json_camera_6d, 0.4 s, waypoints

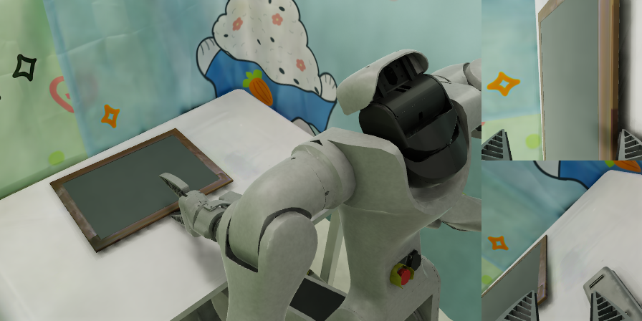R 148 32 1252, -71 -17 69, 64 28 72, 49. L -176 88 1240, -58 -22 78, 20 90 40, 101. Camera 961, 0 -74 -67
{"right": {"position": [0.148, 0.032, 1.252], "rotation": [0.314, -0.946, 0.086, 0.635, 0.276, 0.721], "gripper": 0.049}, "left": {"position": [-0.176, 0.088, 1.240], "rotation": [0.788, -0.385, 0.480, 0.196, 0.897, 0.397], "gripper": 0.101}}

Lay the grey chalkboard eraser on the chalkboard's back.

{"right": {"position": [0.177, 0.044, 1.257], "rotation": [0.118, -0.984, -0.131, 0.749, 0.002, 0.662], "gripper": 0.107}, "left": {"position": [-0.147, 0.115, 1.201], "rotation": [0.774, -0.399, 0.492, 0.211, 0.895, 0.393], "gripper": 0.102}}
